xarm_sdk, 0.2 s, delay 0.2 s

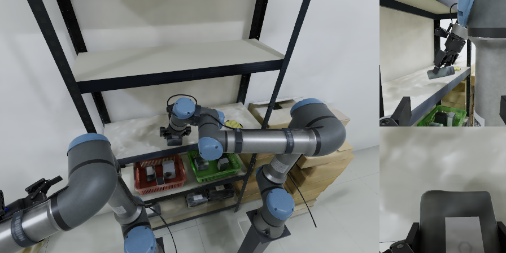R 384 92 73, 48 7 -88, -8 -99 -13, 76. L 161 511 149, 41 -91 7, -91 -41 0, 88. Camera -303 205 729, 73 -21 -65, -27 -96 1
right.set_servo_cartesian([383.8, 92.3, 73.2, -171.8, -27.8, -8.5])
right.set_gripper_position(734)
left.set_servo_cartesian([160.9, 511.0, 148.7, 3.5, -85.9, 110.6])
left.set_gripper_position(850)

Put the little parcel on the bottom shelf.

right.set_servo_cartesian([300.3, 107.1, 2.2, -172.9, -21.0, -5.5])
right.set_gripper_position(350)
left.set_servo_cartesian([160.9, 511.0, 148.7, 3.7, -85.8, 110.4])
